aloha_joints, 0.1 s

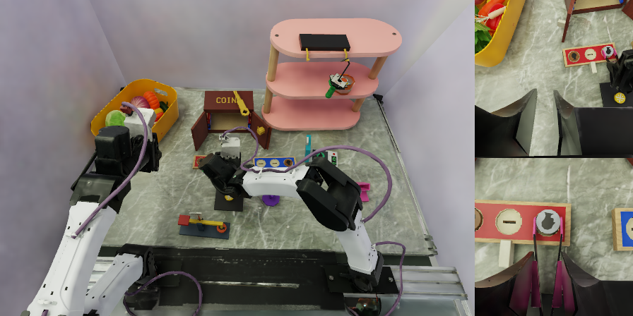R joints 59 125 82 -8 45 39, 342 79 41, 84 3 -55, 5 -100 1, 31. L joints -5 47 50 -34 4 2, 271 277 233, 86 -13 -50, -15 -99 1, 18. Camera -144 44 846, 55 1 -83, 2 -100 1
[-0.082, 0.815, 0.872, -0.590, 0.071, 0.035, 0.22, 1.030, 2.174, 1.439, -0.142, 0.785, 0.684, 0.36]

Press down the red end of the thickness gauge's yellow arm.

[-0.082, 0.815, 0.872, -0.590, 0.071, 0.035, 0.21, 1.031, 2.173, 1.437, -0.138, 0.786, 0.688, 0.32]
